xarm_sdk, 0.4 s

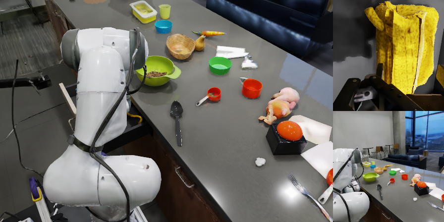R 200 640 -66, 1 61 -79, 4 79 61, 79. Camera -50 -331 786, 40 60 -69, 83 -56 0
arm.set_servo_cartesian([199.8, 640.4, -65.6, 142.4, -0.7, 177.9])
arm.set_gripper_position(766)

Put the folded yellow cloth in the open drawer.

arm.set_servo_cartesian([201.4, 637.1, -61.4, 142.6, 0.0, 178.0])
arm.set_gripper_position(771)
